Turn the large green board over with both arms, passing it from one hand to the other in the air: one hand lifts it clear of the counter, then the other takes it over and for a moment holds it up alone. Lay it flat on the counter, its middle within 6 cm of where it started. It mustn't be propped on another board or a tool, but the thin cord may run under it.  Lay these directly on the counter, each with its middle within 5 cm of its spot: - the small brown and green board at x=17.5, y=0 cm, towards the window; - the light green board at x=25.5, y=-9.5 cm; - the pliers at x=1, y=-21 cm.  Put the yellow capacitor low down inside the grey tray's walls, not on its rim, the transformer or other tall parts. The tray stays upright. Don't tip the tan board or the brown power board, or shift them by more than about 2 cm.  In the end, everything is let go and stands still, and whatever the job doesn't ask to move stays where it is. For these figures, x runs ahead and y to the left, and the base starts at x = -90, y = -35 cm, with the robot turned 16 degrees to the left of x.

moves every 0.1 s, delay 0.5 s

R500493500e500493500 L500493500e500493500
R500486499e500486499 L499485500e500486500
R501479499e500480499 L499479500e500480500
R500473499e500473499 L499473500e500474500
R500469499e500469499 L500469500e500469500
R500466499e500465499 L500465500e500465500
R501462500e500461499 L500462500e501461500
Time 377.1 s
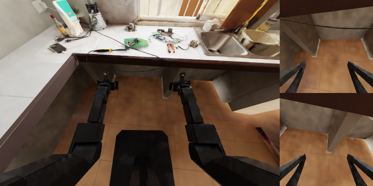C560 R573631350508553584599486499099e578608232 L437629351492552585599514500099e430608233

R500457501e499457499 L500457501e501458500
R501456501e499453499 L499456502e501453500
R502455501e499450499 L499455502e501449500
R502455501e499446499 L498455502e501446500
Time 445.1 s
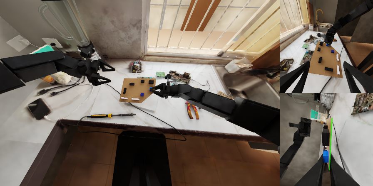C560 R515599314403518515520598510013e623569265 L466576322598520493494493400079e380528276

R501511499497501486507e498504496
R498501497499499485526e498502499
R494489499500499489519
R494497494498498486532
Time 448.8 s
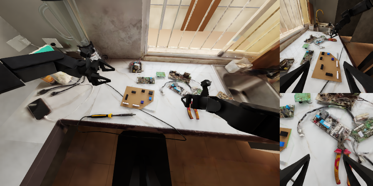C560 R577608301496581559600507498079e640546250 L466575322598520493494493400079e380528276

R509503500499502498500
R509504500499502498500
R509504500499502498500
R507503499
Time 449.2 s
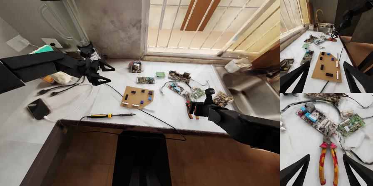C560 R581614297500580560600502497079e642546246 L466575322598520493494493400079e380528276

R505501499
R503499499
R502499500
hold
hold
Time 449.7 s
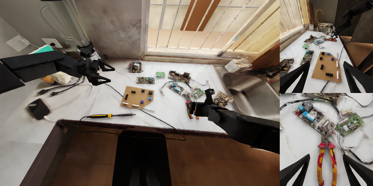C560 R583615297502580559600501496079e642546246 L466575322598520493494493400079e380528276

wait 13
R500508500499497500500
R499516501497494499500
R504517501498496498500
R503511504
R501507502
R498505501
R497503499
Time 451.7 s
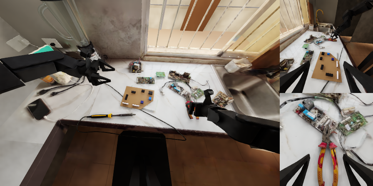C560 R582619296499583556600501499079e642546246 L466575322598520493494493400079e380528276

R496502498
R496502498
R496502498
R496501498
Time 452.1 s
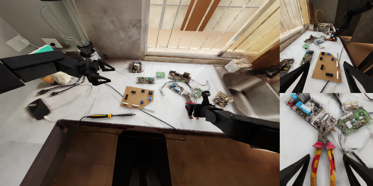C560 R584622298501582557600499500079e641546246 L466575322598520493494493400079e380528276

R496501498
R496500500
R496499501
R497499501
R499498501
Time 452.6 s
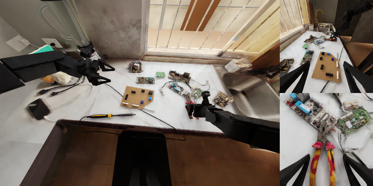C560 R584622298500582557600499500079e641547246 L466575322598520493494493400079e380528276

R500498501
hold
hold
hold
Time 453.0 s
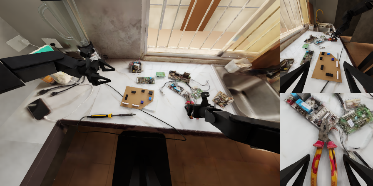C560 R583623297500582557600500500079e641547246 L466575322598520493494493400079e380528276

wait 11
R500499500500500500460
R500499500500500500460
R500499500500500500473
R500499500500501500488
R500499500500501500488
R499499499499500500488
R498487499
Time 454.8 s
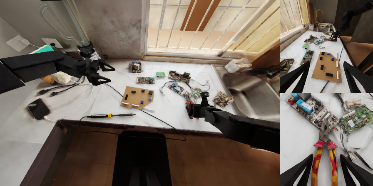C560 R583623297499582557600500501051e641547246 L466575322598520493494493400079e380528276

R498474500
R480469499502494501490
R464468499503488501490
R446480495501484502490
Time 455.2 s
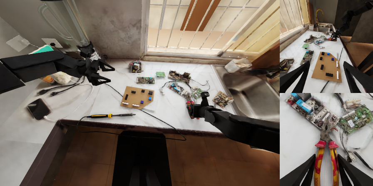C560 R583623297500582557600500500051e641547247 L466575322598520493494493400079e380528276

R431491492501482504490
R429498490500482505490e471536534
R439500491500482504490e472530528
R467509495500491503490
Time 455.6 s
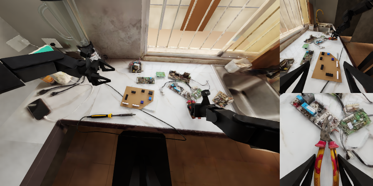C560 R580616296500583556600496506051e639549251 L466575322598520493494493400079e380528276

R489517501
R502517502
R502514498
R498504500
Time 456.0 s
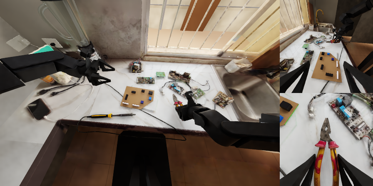C560 R555616293484583554596499529051e632558261 L466575322598520493494493400079e380528276

R496499500
R498499499
R498499499
R498499499
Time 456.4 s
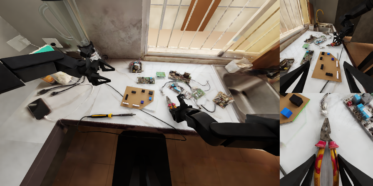C560 R553622293483582554595498532051e628563263 L466575322598520493494493400079e380528276

R498499499
R498499499
R499499499
hold
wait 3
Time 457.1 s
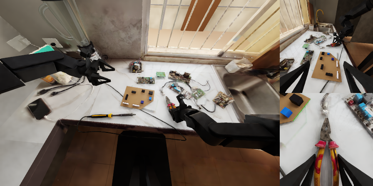C560 R552622293482582554595499532051e628563262 L466575322598520493494493400079e380528276

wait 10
R500499500500500500522
R500499500500500500522
R500499500500500500516
hold
hold
hold
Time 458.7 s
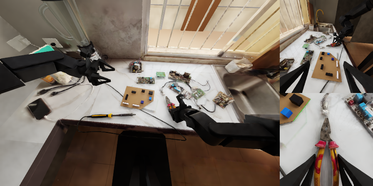C560 R552623293482582554595500532056e628563262 L466575322598520493494493400079e380528276

hold
R500486501
R500473501
R502455512504494501500
